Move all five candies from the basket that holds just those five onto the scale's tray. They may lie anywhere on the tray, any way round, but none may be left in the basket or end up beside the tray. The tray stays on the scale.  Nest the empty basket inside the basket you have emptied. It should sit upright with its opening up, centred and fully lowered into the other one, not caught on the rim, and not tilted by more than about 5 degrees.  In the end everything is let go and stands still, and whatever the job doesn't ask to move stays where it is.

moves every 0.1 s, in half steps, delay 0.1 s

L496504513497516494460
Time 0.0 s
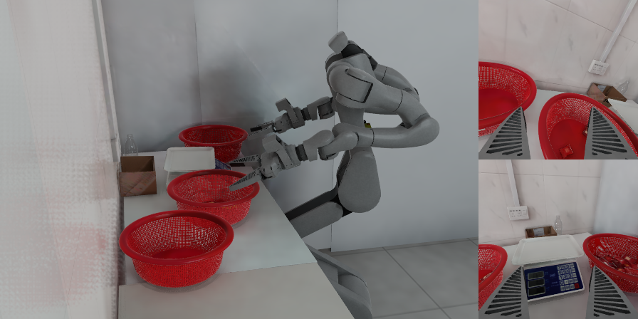C520 R511662776408538510511501599119e669617735 L492663649408537512500471596119e654620641

L490510528494530487460
L482504541494536487460e420594408
L478498544494538489460e398592395
L478502542490540489469
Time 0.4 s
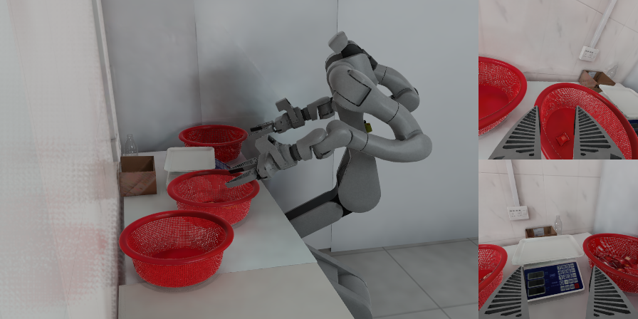C520 R511662776408538510511501599119e669617735 L491666655418548530519474595041e641633628

L478504542490538489494
L477506538486536488500
L479506535484536488500e365468334
L481516523476536485500e357426323
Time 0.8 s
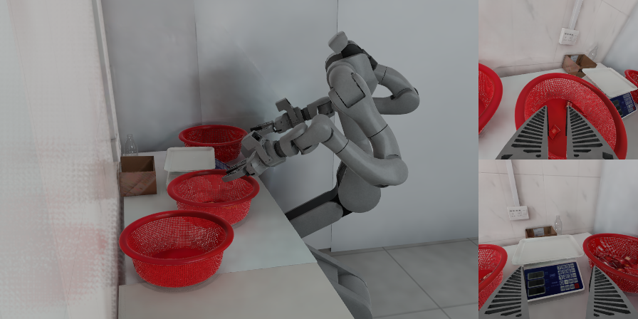C520 R511662776408538510511501599119e669617735 L488668664431557546540476589034e617639606

L482522519471536484500e342404341
L482522515469536484500e332394373
L479520511468532486500
L479518507468528488500
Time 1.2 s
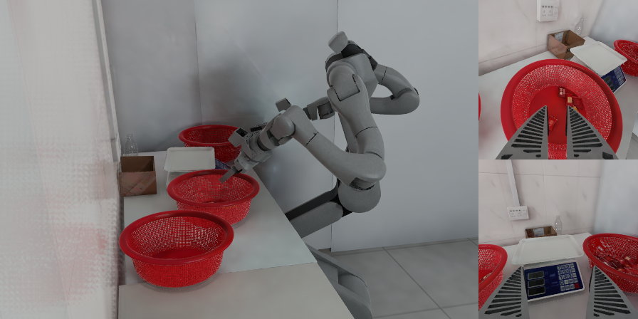C520 R511662776408538510511501599119e669617735 L487674670452573549558485580034e589621582

L478514503468526488500e359346458
L478514501468524488500e365310475
L475516496466522489500
L466504491467520493500
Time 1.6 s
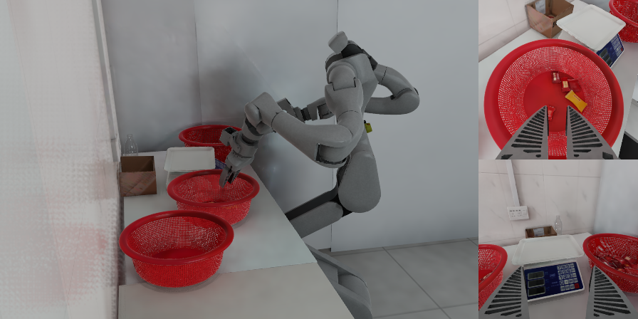C520 R511662776408538510511501599119e669617735 L489680673469585542570490571034e564600577

L456494490467520493500e356490549
L458494500462526489500e336478566
L462494514460532488500e320434586
L459492512456536486500e314388610
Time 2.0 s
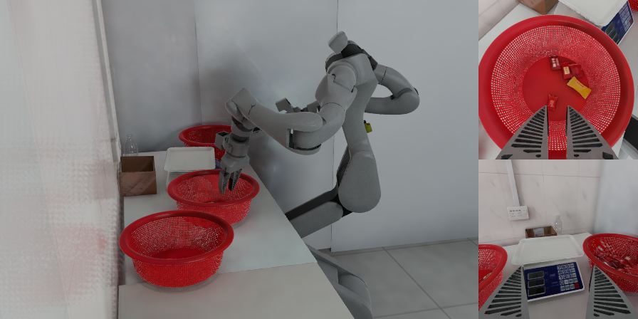C520 R511662776408538510511501599119e669617735 L489686672481593531575494566034e544591583

L456494504450538487500e316352638
L453494495445538486500e324326669
L451496483441538484500e341314701
L443514466449528493500e383350668
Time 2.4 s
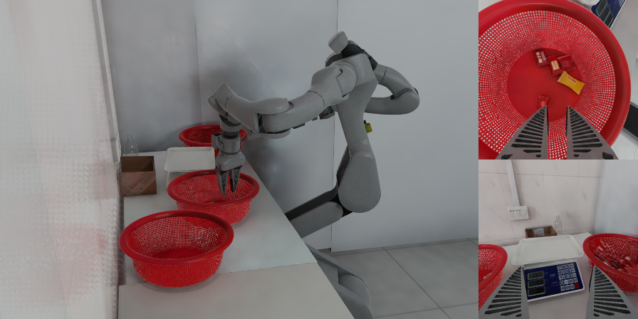C520 R511662776408538510511501599119e669617735 L491691679497598520584491554034e523582596

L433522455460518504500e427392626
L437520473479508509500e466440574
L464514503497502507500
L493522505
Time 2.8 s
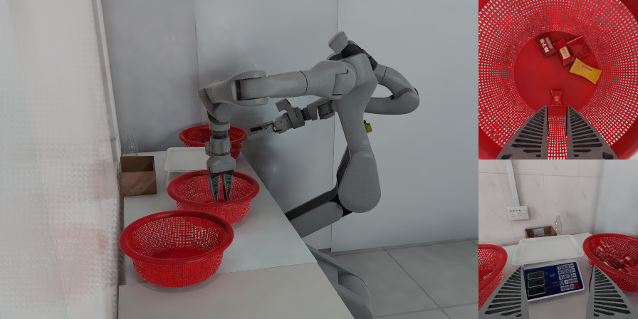C520 R511662776408538510511501599119e669617735 L484697673500600500589500546034e510567616

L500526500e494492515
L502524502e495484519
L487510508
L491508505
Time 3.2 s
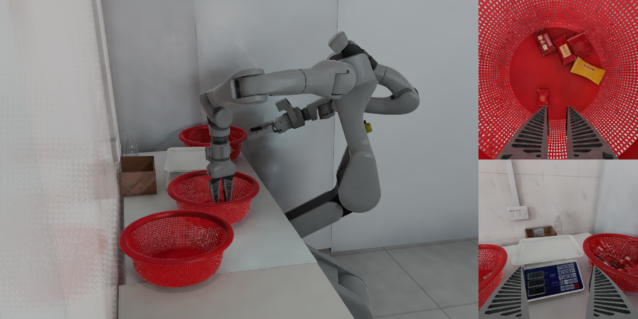C520 R511662776408538510511501599119e669617735 L484701673500600500589500546034e509567618

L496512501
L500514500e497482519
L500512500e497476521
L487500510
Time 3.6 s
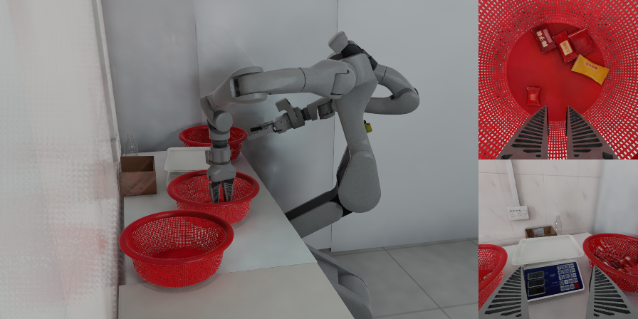C520 R511662776408538510511501599119e669617735 L484704673500600500589500546034e508566620

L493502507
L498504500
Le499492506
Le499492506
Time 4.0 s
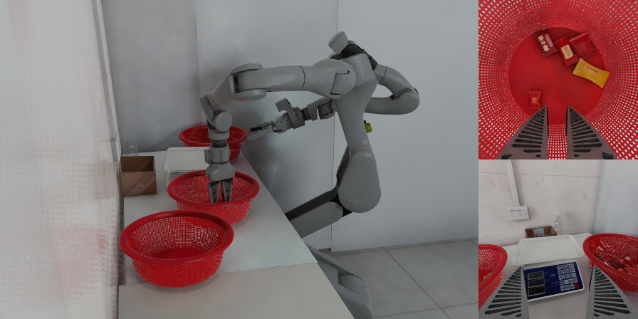C520 R511662776408538510511501599119e669617735 L484705673500600500589500546034e508564621

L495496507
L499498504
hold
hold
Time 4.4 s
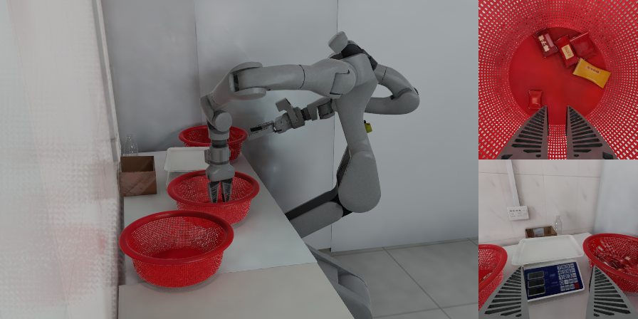C520 R511662776408538510511501599119e669617735 L483705674500600500589500546034e508564622

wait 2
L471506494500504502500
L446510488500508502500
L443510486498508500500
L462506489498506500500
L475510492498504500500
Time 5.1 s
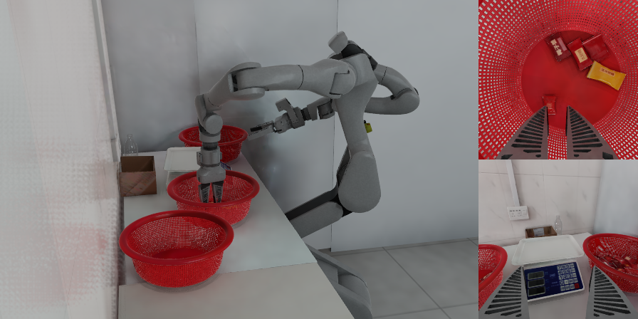C520 R511662776408538510511501599119e669617735 L474706672499600501591501542034e507564624

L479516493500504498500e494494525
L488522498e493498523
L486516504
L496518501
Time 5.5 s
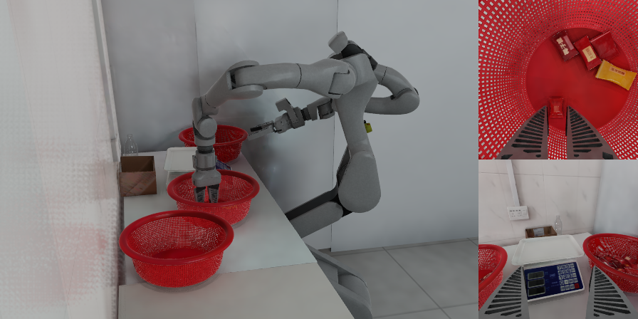C520 R511662776408538510511501599119e669617735 L471709671500600501592500540034e506564628

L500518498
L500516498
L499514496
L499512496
